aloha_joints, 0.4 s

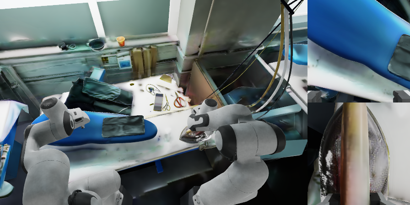R joints 13 7 -10 -149 2 155 -72, 435 -288 130, -1 -1 -100, 88 47 -1, 29. L joints 20 -40 10 -157 7 119 38, 288 473 337, 3 1 -100, 52 -86 0, 78. Camera -116 25 1210, 57 1 -82, 2 -100 0
[0.341, -0.701, 0.181, -2.748, 0.130, 2.077, 0.662, 1.00, 0.225, 0.123, -0.180, -2.607, 0.037, 2.712, -1.262, 0.38]

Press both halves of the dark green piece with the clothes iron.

[0.341, -0.701, 0.181, -2.748, 0.130, 2.077, 0.662, 1.00, 0.212, 0.198, -0.157, -2.593, 0.085, 2.786, -1.299, 0.00]
